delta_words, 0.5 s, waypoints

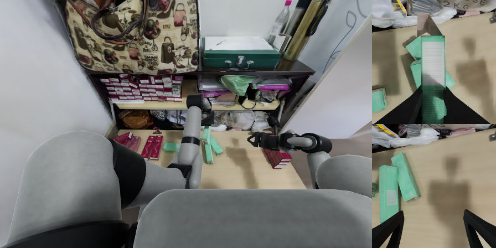R 343 521 388, -27 74 61, 94 33 1, 69. L 121 516 500, 38 86 36, 92 -29 -26, 18. Base. Camera 718, 0 72 70, 100 0 0

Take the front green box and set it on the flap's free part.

R left 77 up 19 away 12 tipaway 4 ccw 1 tipleft 8 open 1 L right 26 up 10 away 8 tipaway 1 ccw 1 tipright 15 close 6 B500500500
